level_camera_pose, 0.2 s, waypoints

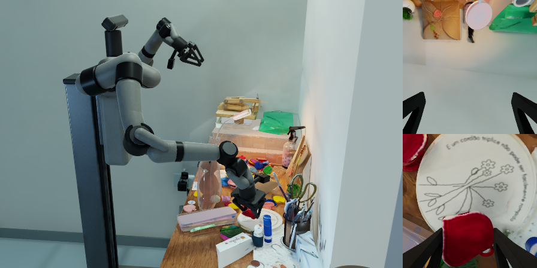R 172 736 1225, 20 95 23, 74 0 -67, 50. L -6 304 1728, 77 63 -9, 12 -1 99, 89. Camera 794, 0 34 94, 100 0 0
R543684556520595523574500433050 L498576682577563491512499599089

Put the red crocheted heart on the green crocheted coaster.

R543683556520595523574500432046
